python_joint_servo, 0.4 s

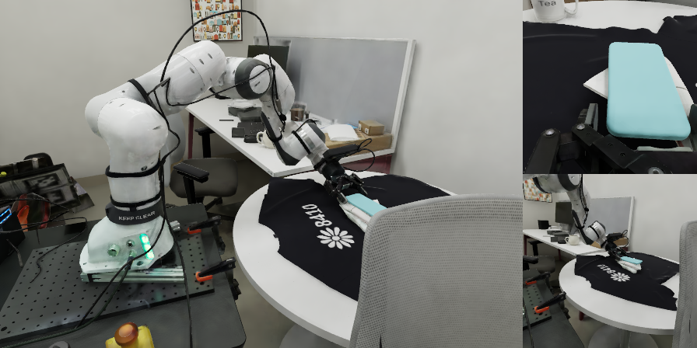R joints 26 63 -4 -76 -62 102 -41, 677 48 57, 17 -90 -40, -98 -19 0, 88. Camera 79 -732 576, 28 86 -41, 95 -31 0
arm.servo_j([0.459, 1.104, -0.077, -1.324, -1.087, 1.782, -0.714])
arm.gripper.move(0.088)

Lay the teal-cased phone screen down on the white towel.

arm.servo_j([0.438, 0.827, 0.000, -1.475, -0.967, 1.807, -0.823])
